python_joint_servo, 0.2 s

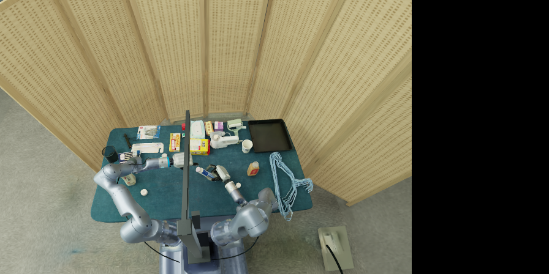R joints 32 -111 5 -61 -84 69 32, 379 -49 97, 3 100 -5, 100 -3 8, 31, tips -11 96 124, -22 126 148, -25 79 87, -35 84 69, -49 88 54. L joints -64 -70 -8 -77 128 59 -19, 376 38 219, 4 -39 -92, 18 -90 39, 52, tips -13 79 139, -3 122 160, 12 71 99, 28 78 86, 43 81 74. Camera -168 -49 1384, 54 0 -84, -3 -100 -2
right.servo_j([0.553, -1.936, 0.090, -1.071, -1.468, 1.210, 0.552])
right.gripper.move(0.031)
right.move_thumb(-0.011, 0.096, 0.124)
right.move_index(-0.022, 0.126, 0.148)
right.move_middle(-0.025, 0.079, 0.087)
right.move_ring(-0.035, 0.084, 0.069)
right.move_little(-0.049, 0.088, 0.054)
left.servo_j([-1.114, -1.215, -0.137, -1.335, 2.230, 1.024, -0.335])
left.gripper.move(0.052)
left.move_thumb(-0.013, 0.079, 0.139)
left.move_index(-0.003, 0.122, 0.160)
left.move_middle(0.012, 0.071, 0.099)
left.move_ring(0.028, 0.078, 0.086)
left.move_little(0.043, 0.081, 0.074)

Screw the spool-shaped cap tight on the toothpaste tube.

right.servo_j([0.548, -1.816, 0.064, -1.263, -1.454, 1.178, 0.341])
right.gripper.move(0.024)
right.move_thumb(-0.011, 0.096, 0.125)
right.move_index(-0.022, 0.125, 0.148)
left.servo_j([-0.910, -1.079, -0.160, -1.617, 2.096, 0.898, -0.134])
left.gripper.move(0.060)
left.move_index(-0.003, 0.121, 0.160)
